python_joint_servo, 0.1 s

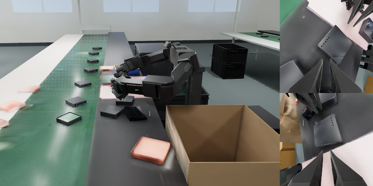R joints -67 27 77 -97 -99 -1 56, 405 44 62, -12 71 -69, 81 -33 -48, 19. L joints 70 -54 -77 88 99 -31 -69, 438 210 64, -4 -57 -82, -85 -41 32, 19. Camera 475 1723 650, -10 -93 -34, -99 10 0
right.servo_j([-1.163, 0.475, 1.337, -1.688, -1.723, -0.014, 0.986])
right.gripper.move(0.019)
left.servo_j([1.230, -0.947, -1.341, 1.532, 1.728, -0.541, -1.196])
left.gripper.move(0.019)

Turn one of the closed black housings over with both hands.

right.servo_j([-1.152, 0.467, 1.339, -1.673, -1.714, -0.009, 0.978])
right.gripper.move(0.020)
left.servo_j([1.223, -0.939, -1.349, 1.516, 1.734, -0.542, -1.201])
left.gripper.move(0.020)
